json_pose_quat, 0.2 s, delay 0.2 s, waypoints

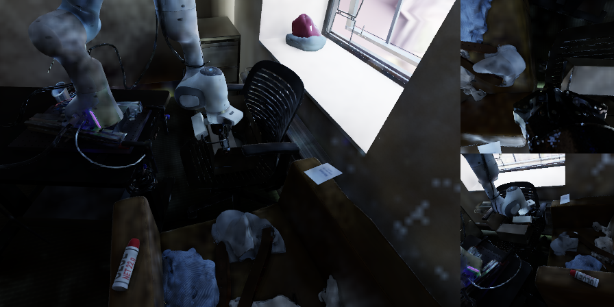R 492 -66 193, 15 -6 -99, -25 96 -9, 0. Camera 541 -798 868, -3 73 -68, 100 5 0
{"arm": {"position": [0.492, -0.066, 0.193], "rotation": [0.071, -0.130, 0.988, -0.037], "gripper": 0.000}}

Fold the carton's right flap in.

{"arm": {"position": [0.492, -0.062, 0.195], "rotation": [0.072, -0.130, 0.988, -0.037]}}
